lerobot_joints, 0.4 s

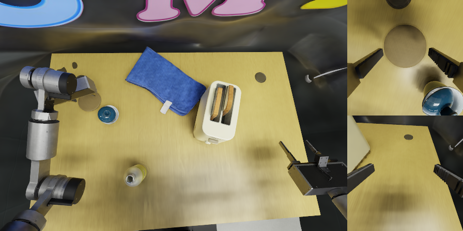R joints 64 -70 -67 -139 29 64 0, 313 -410 162, 79 -2 -61, 0 -100 3, 92. L joints -125 -93 101 -76 3 100 -29, 557 401 63, 20 8 -98, 31 -95 -1, 73. Camera 303 73 731, 23 -7 -97, -5 -100 6
{"right_j1.pos": 63.8, "right_j2.pos": -70.1, "right_j3.pos": -66.7, "right_j4.pos": -139.2, "right_j5.pos": 28.9, "right_j6.pos": 64.2, "right_j7.pos": -0.1, "right_grip.pos": 100, "left_j1.pos": -124.9, "left_j2.pos": -92.6, "left_j3.pos": 101.2, "left_j4.pos": -75.7, "left_j5.pos": 2.6, "left_j6.pos": 100.2, "left_j7.pos": -28.7, "left_grip.pos": 80}

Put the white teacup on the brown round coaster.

{"right_j1.pos": 63.8, "right_j2.pos": -70.1, "right_j3.pos": -66.7, "right_j4.pos": -139.2, "right_j5.pos": 28.9, "right_j6.pos": 64.2, "right_j7.pos": -0.1, "right_grip.pos": 100, "left_j1.pos": -125.8, "left_j2.pos": -92.7, "left_j3.pos": 101.2, "left_j4.pos": -77.1, "left_j5.pos": 2.5, "left_j6.pos": 102.5, "left_j7.pos": -28.7, "left_grip.pos": 100}
